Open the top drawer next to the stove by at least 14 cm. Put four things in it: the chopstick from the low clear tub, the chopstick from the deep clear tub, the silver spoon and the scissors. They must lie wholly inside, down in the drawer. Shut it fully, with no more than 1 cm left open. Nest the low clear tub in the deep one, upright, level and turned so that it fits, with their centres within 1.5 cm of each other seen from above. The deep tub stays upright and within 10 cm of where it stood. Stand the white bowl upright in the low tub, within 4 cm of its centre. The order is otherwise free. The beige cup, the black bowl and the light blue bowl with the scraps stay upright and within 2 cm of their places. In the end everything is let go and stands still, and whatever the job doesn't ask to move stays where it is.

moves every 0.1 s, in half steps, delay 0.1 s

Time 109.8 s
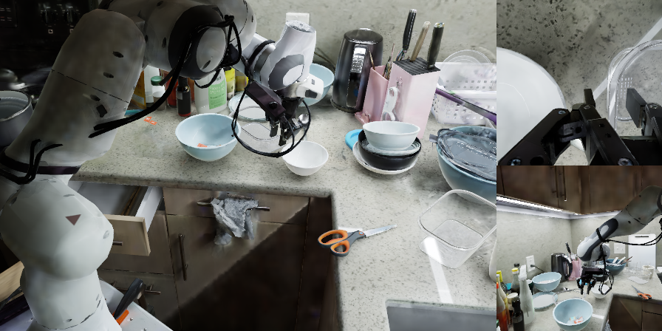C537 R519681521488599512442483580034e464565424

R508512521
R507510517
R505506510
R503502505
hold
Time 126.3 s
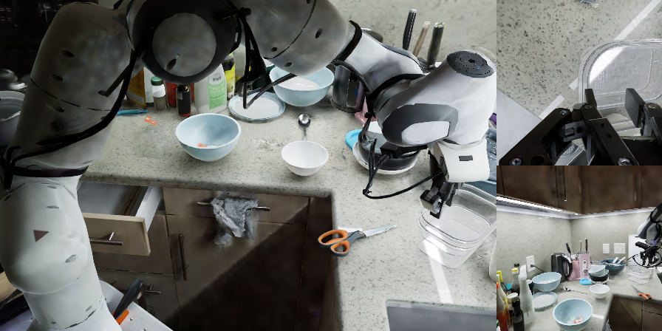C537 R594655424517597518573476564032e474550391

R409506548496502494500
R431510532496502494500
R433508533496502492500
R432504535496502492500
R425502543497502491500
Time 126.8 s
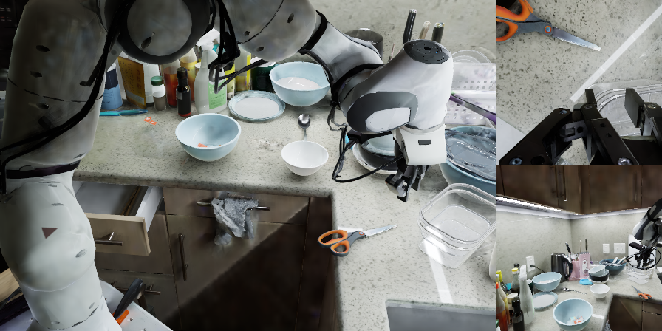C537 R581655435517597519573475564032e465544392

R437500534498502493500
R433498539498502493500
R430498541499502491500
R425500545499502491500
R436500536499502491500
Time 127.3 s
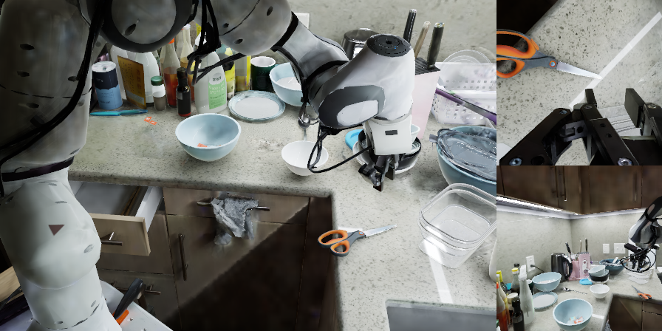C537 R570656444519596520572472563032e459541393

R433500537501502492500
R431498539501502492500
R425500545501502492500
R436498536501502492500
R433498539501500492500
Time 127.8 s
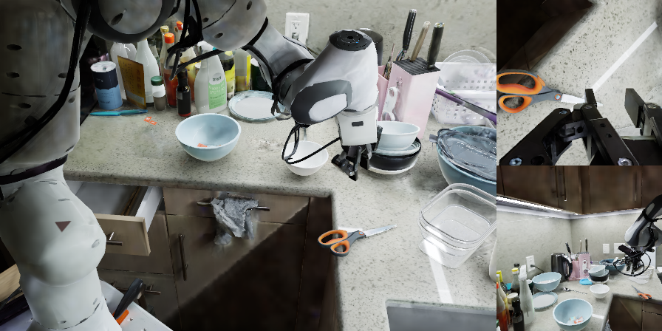C537 R559657454521595522572470563032e454539393

R432498541501500492500
R425498545501502492500
R438498537501502492500
R433498539502502492500
R432498541502500492500
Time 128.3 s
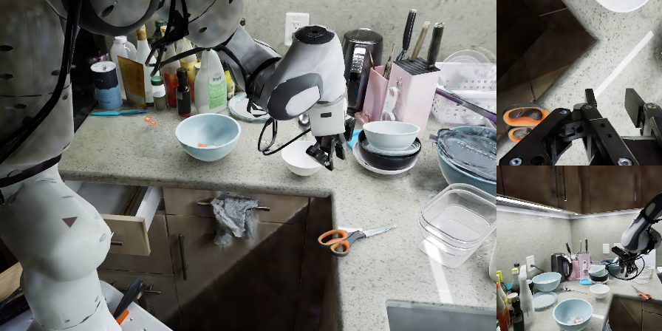C537 R547657464523595523571468562032e449537393

R424498547503500490500
R438498537502500492500
R433498539504500493500
R430498541504502493500
R427498544504502493500
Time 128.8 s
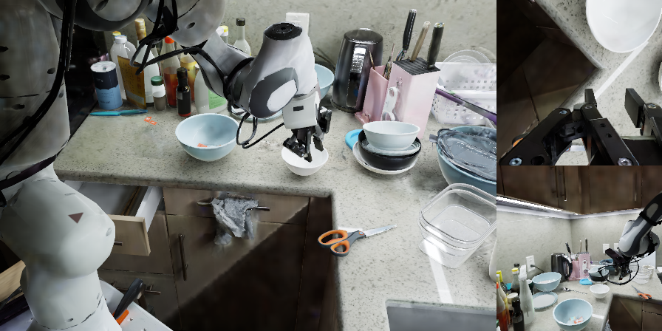C537 R536657473526594524570465562032e446536393

R435498538504500493500
R442498532504500493500
R452496525504500493500
R458496520502502494500
R463496518502500494500
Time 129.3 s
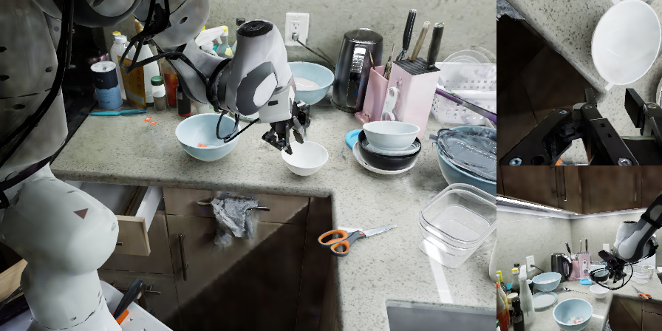C537 R525658481528593525570463561032e443535394

R468496515504500495500
R474496510
R477496507
R479496506
R479496506
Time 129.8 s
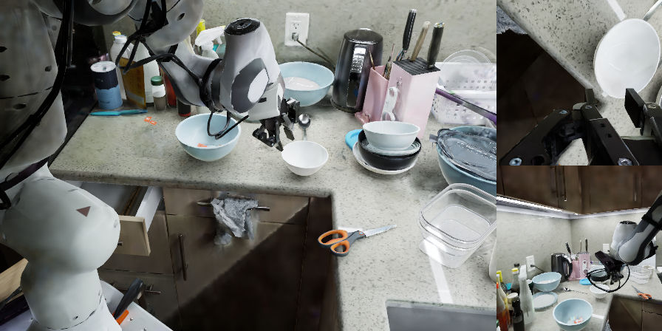C537 R521658484528592526570462561032e442535394

R479496508
R482496505
R487496500
R490496497
R494496494
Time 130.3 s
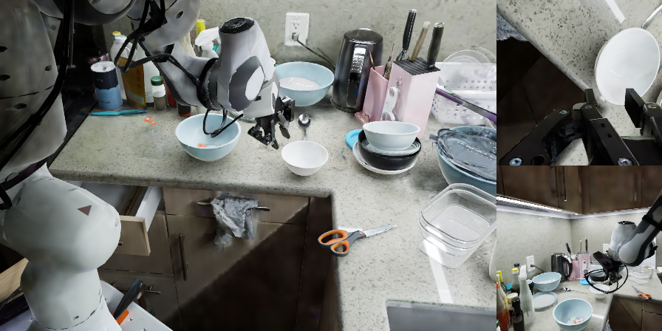C537 R518658486528592526570461561032e441535394

R494496494
R493496496
R493496496
R494498498
hold
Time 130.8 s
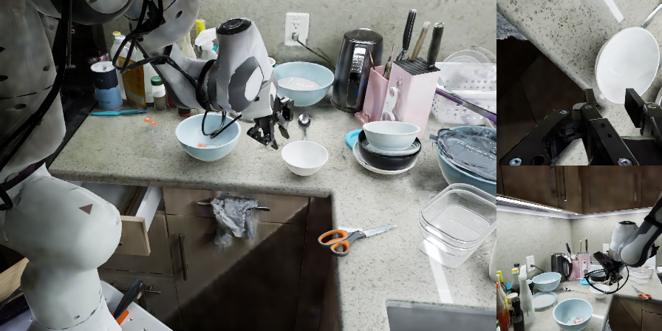C537 R518658485530592527569460561032e441535394

hold
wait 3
R510524507
R520548515501500498500
R529572522
R536592526
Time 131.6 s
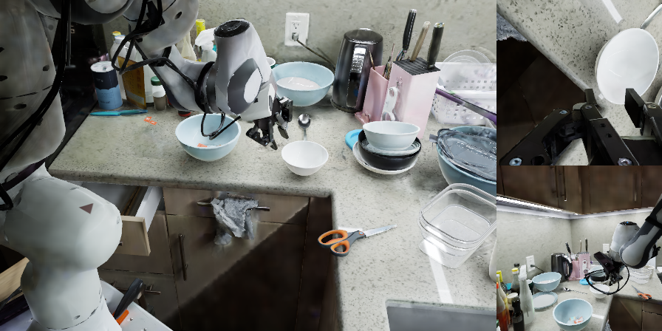C537 R518659485530591528569459560032e441535395

R533578523
R538574527
R539564529
R536560531
R531548529
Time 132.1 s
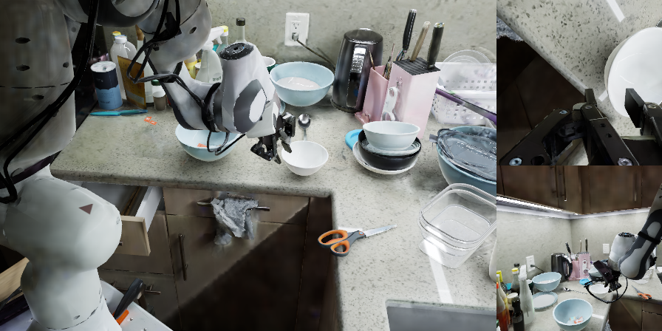C537 R521670487531591527568459561032e445540404

R527546528
R523542526
R522538524
R520538523
R520536521
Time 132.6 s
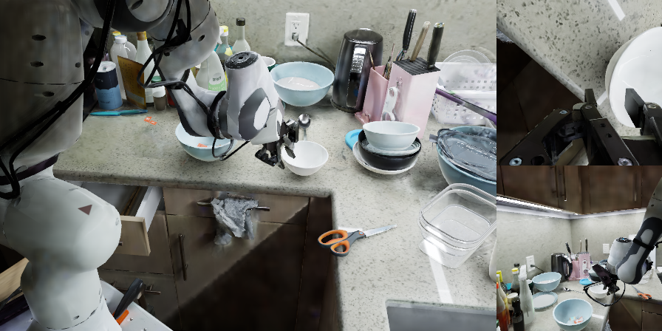C537 R523676489531591527568459561032e448544408

R519536521
R519536521
R517534520
R515528518
R513524517
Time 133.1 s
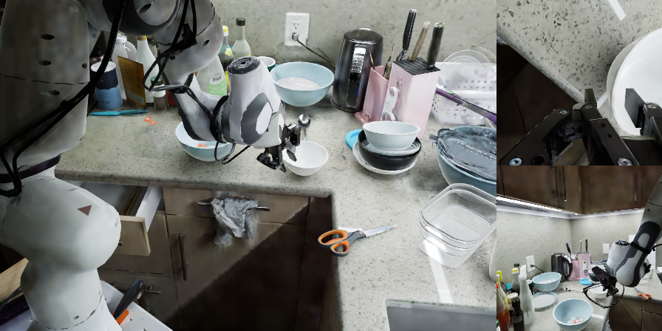C537 R524679490531591527568459560032e450546411

R514520515
R512518514
R512516514
R510516514
R509516511
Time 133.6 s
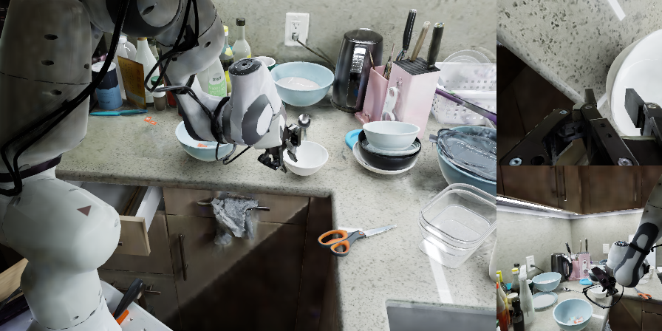C537 R525680491531591527569459560032e451547412

R508514507
R505508504
hold
hold
R498494499
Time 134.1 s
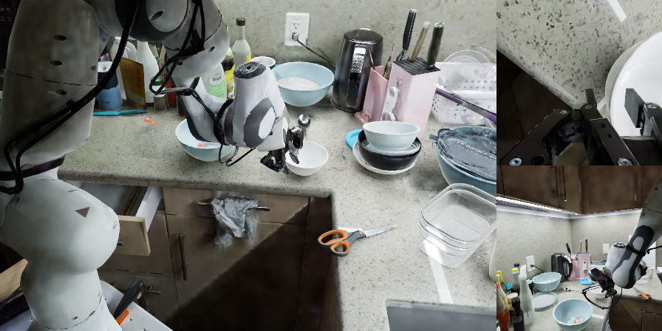C537 R526682492530591527569459560032e452549414

R496496499
R497496497
R497496497
R497496497
R497496497
R497496497
R497496497
R497496497
R497496497
R497496497
R497498497
R495498496
R496500494
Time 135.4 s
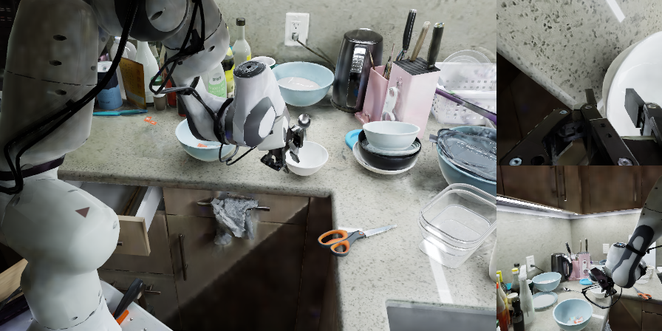C537 R527682492531591527568459560032e452548413

R497500497
hold
hold
hold
hold
R500500500498502499468
